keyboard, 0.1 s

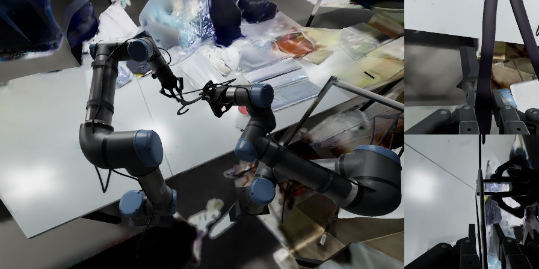R -4 583 561, -64 56 53, -43 -83 35, 22. L -124 659 617, 44 81 -38, 77 -13 62, 21. Camera 1086, -1 85 52, 100 1 0

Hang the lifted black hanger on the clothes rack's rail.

R> a1 x1 L> x21
